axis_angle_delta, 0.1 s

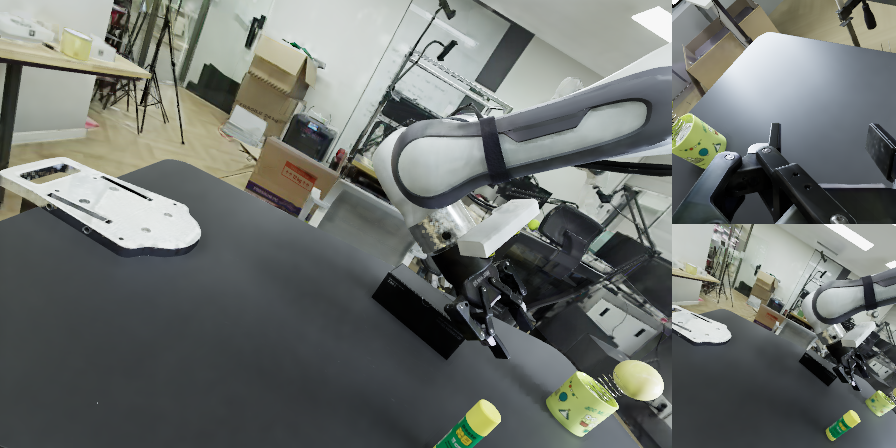R 468 184 174, -22 -89 -41, -74 43 -53, 62. Camera 10 475 355, 94 4 -35, 21 -86 47

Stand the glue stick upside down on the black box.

position: -2.6 4.0 -1.2; rotation: -0.29 0.94 0.20 14.8; gripper: 6.7
